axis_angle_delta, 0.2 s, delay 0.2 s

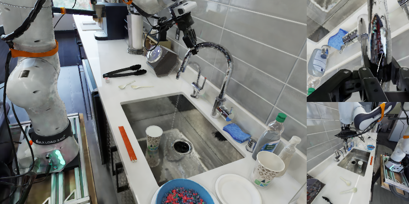R 631 142 330, 37 -33 -87, 67 74 1, 29. Camera 116 -605 631, 33 76 -56, 93 -36 6

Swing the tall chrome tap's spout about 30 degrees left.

rotation: -0.91 -0.09 0.40 0.2; gripper: 0.5
